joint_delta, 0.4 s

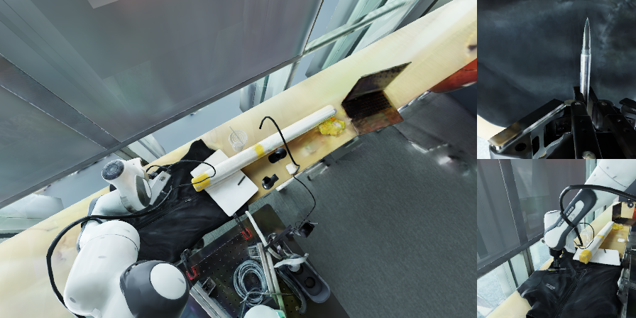R joints 31 62 -23 -84 32 141 -39, 683 147 51, 2 0 -100, -56 83 -1, 8. Camera 336 -93 986, 27 -18 -94, -51 -86 2

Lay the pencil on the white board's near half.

R505495495493495489500492
